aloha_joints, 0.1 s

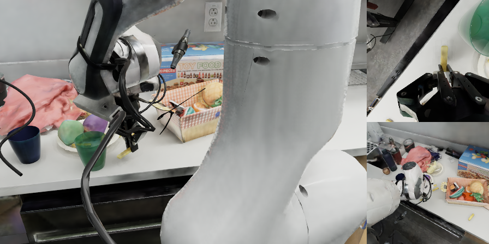R joints 19 6 3 -136 -10 143 77, 482 178 242, 5 -7 -100, 72 69 -1, 12. Camera -262 130 727, 86 -10 -49, -12 -99 0
[0.330, 0.106, 0.044, -2.380, -0.179, 2.504, 1.335, 0.13]

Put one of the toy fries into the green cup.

[0.329, 0.116, 0.044, -2.370, -0.178, 2.508, 1.331, 0.00]
